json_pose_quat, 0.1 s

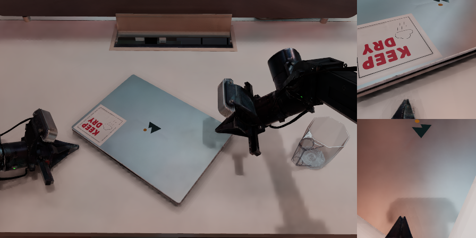R 459 -106 66, 7 74 -67, 100 -7 3, 0. L 448 232 11, 45 -78 -44, -87 -50 0, 0. Camera 72 -10 603, 61 0 -79, -1 -100 0
{"right": {"position": [0.459, -0.106, 0.066], "rotation": [0.266, -0.662, -0.629, -0.307], "gripper": 0.000}, "left": {"position": [0.448, 0.232, 0.011], "rotation": [0.264, 0.735, -0.427, 0.456], "gripper": 0.000}}

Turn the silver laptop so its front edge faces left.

{"right": {"position": [0.475, -0.118, 0.057], "rotation": [0.258, -0.667, -0.641, -0.278]}, "left": {"position": [0.445, 0.233, 0.014], "rotation": [0.263, 0.733, -0.427, 0.460]}}
